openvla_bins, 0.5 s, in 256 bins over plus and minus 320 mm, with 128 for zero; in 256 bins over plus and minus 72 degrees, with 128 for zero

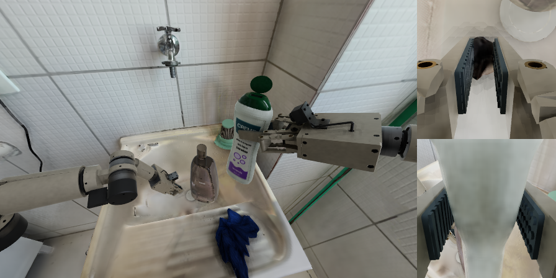R 90 -20 310, -70 -12 71, 65 -53 55, 34. L -130 218 620, 31 53 79, 53 60 -61, 13. Base. Camera 446, 0 -71 -70

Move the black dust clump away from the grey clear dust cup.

128 128 128 128 128 128 0 126 122 124 128 128 128 0 128 128 128
